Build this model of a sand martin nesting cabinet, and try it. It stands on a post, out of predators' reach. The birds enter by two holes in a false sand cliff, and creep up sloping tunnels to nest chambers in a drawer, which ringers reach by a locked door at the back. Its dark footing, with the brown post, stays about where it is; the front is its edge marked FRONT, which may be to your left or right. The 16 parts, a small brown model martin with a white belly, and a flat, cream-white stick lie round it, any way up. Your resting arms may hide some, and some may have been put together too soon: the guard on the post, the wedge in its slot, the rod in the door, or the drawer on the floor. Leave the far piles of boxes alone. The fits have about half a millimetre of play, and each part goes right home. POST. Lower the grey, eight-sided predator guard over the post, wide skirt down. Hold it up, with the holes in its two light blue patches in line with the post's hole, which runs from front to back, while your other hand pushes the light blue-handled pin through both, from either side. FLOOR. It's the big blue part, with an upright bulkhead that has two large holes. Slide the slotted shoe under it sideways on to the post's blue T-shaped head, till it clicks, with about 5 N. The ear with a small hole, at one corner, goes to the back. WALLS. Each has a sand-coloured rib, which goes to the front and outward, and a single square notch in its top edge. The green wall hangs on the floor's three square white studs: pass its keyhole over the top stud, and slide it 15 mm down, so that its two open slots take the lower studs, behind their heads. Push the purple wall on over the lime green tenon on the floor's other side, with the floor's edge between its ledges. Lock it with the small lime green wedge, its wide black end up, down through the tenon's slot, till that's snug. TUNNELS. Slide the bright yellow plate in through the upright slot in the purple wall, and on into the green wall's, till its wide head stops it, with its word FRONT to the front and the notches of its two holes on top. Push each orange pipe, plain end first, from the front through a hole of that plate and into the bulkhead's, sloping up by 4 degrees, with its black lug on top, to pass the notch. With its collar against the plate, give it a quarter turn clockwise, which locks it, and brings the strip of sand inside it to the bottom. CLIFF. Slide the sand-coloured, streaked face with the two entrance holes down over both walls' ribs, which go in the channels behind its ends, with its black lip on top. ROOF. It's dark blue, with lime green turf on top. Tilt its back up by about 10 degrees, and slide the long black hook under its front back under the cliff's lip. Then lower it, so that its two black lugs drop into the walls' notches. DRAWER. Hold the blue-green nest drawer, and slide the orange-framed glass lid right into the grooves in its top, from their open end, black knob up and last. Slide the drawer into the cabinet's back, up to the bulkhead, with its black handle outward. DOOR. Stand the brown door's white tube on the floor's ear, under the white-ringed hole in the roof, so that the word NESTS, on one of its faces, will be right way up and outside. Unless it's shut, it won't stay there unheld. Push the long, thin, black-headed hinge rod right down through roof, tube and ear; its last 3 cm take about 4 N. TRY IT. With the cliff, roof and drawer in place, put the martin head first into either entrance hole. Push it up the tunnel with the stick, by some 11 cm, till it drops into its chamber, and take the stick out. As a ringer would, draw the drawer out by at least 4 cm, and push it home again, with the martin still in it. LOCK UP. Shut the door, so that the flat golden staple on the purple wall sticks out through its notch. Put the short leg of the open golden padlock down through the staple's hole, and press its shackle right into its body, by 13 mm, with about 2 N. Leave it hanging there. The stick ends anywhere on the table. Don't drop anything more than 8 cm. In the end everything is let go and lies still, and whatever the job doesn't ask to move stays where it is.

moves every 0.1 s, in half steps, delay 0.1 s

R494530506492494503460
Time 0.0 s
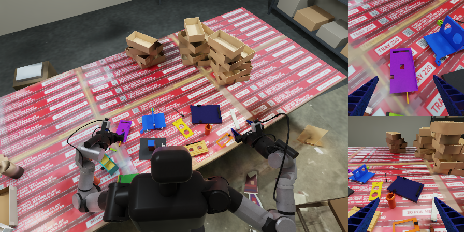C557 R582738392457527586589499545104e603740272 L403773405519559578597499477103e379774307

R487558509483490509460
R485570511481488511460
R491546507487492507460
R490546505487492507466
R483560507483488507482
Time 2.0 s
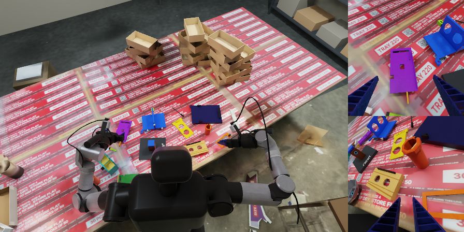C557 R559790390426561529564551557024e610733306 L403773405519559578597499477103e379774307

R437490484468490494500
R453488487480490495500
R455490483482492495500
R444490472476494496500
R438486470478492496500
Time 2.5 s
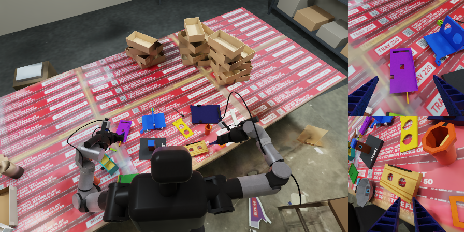C557 R547788386428568511564560549024e608728318 L403773405519559578597499477103e379774307

R438494466478490496500
R439498462478488496500
R437498459478488496500
R460498475488492497500
R464500471490490495500
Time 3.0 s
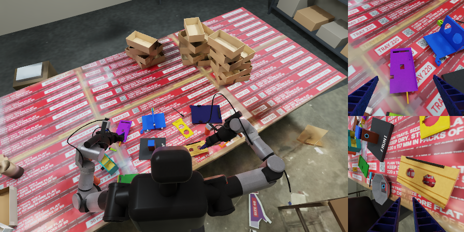C557 R532787377430571492562566541024e605733327 L403773405519559578597499477103e379774307

R457504459485488491500
R451504456484484493500
R466502470488488495500
R476502476492492493500
R480504477492492493500
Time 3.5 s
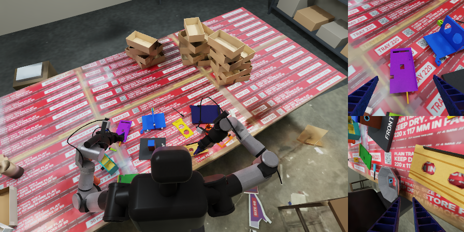C557 R522787368437574476563567539024e601737335 L403773405519559578597499477103e379774307

R482504477492490493500
R485504481494494494500
R487500485496494496500
R489502487498494498500
R491502491498496498500
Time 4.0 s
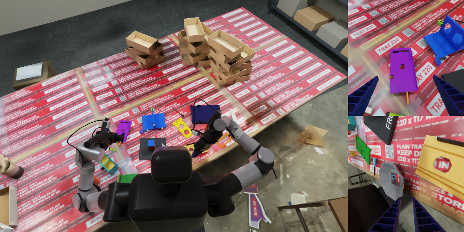C557 R518788363441575470564566540024e599738339 L403773405519559578597499477103e379774307

R493502489496498498500
R493502489496498496500
R493502489
R494500494498496498500
R498500498
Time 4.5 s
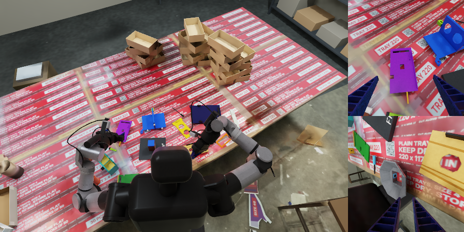C557 R517788361444576467564565540024e597739341 L403773405519559578597499477103e379774307

R498500500
hold
hold
R488514493
R477528488
R483520489
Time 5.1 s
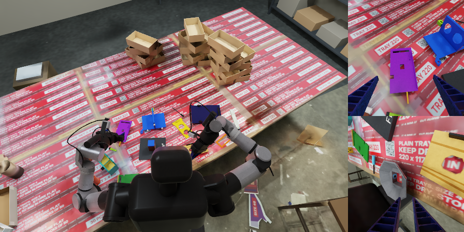C557 R515790361444576466565565540024e596740342 L403773405519559578597499477103e379774307

R487516489498500502500
R485518491
R489514491
R490510493
R490512493
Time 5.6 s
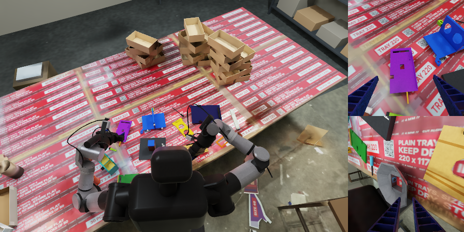C557 R512794358444575466564566539024e595743342 L403773405519559578597499477103e379774307

R490512493
R492510495
R492508495
R492508493
R492508493
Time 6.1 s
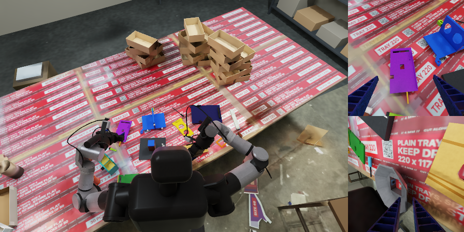C557 R510797357444575466564566539024e595744342 L403773405519559578597499477103e379774307

R494508496
R496504498
R498502498498500500476
R498500498498500500476
R500500500500500500489
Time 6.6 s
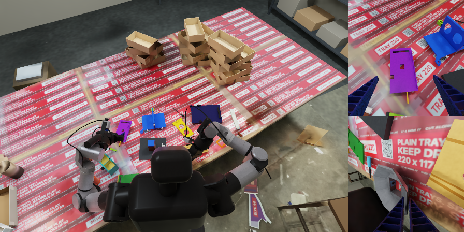C557 R509798356444575465564566539008e595745342 L403773405519559578597499477103e379774307

hold
hold
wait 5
R500472502 L487456507493494508464
R498442506500502502497 L475410512489488513464
R486422529505502512497 L473384520491488517478
